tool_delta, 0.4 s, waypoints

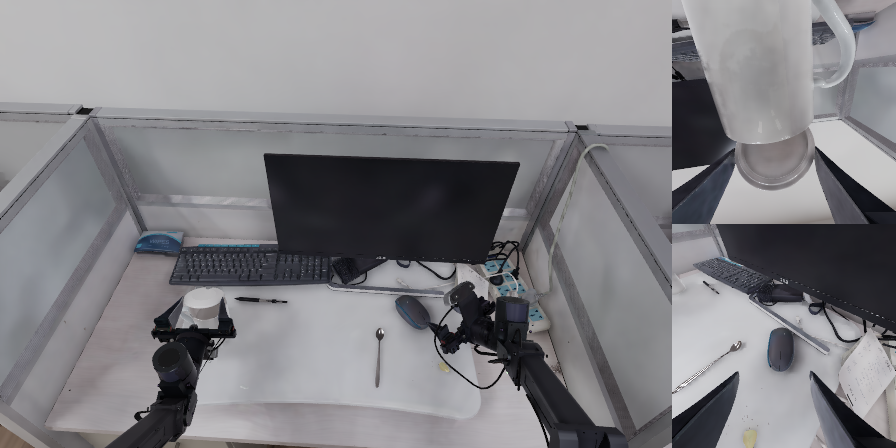R 249 848 543, -53 52 67, 79 1 62, 78. L -296 787 539, -1 1 100, -100 -4 -1, 87. Camera 1009, 0 71 71, 100 0 0

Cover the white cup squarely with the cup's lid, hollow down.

R500500500500500500501 L515499507500500500494
